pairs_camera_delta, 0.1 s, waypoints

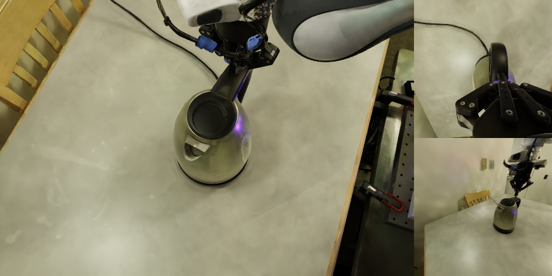R 47 -120 643, -1 37 93, 88 45 -17, 0. Camera 803, 0 -36 -93

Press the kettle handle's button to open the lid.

position x=-2 y=+3 z=+12 rotation rx=+0.0 ry=-0.1 rz=-0.3 grip=+1
